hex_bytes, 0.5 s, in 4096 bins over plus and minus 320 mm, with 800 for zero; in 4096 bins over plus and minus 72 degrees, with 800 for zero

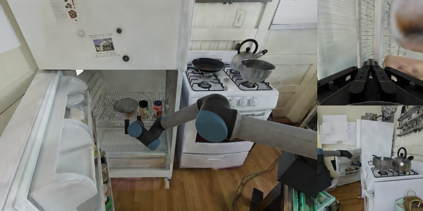R -132 768 819, -1 60 80, -1 -80 60, 1. Camera 553, 0 59 80, 100 0 0

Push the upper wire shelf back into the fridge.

7FE86A88E800800800FD6
